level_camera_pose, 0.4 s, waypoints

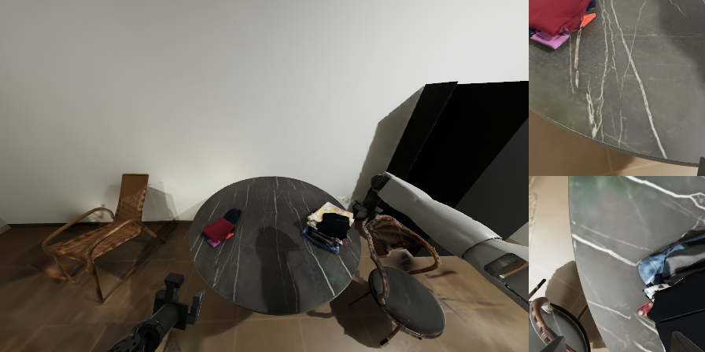R 471 541 525, -22 97 -14, -56 0 83, 52. L -248 583 246, 14 54 83, 99 0 -17, 89. Base. Camera 870, 0 49 87, 100 0 0
R618635381478597486444500583052 L438646311514554583599500483089 B500500500

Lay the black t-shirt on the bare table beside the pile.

R618635381478597486443499582052 L438646311514554583599499483089 B520500500
